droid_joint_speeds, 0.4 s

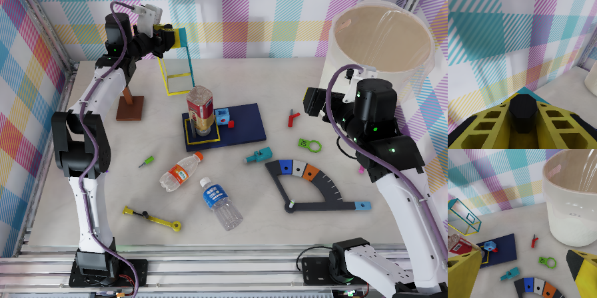R joints 12 57 67 -36 4 18, 325 -252 335, 89 11 -44, 0 -97 -25, 93. L joints -6 126 110 1 31 3, 627 155 271, 77 -60 -22, -60 -80 8, 24. Camera -166 -6 948, 50 1 -87, -1 -100 -1

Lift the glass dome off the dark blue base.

[0.00, 0.00, 0.00, 0.00, 0.00, 0.00, 0.00, -0.01, 0.05, -0.18, 0.22, -0.02, 0.01, 1.00]
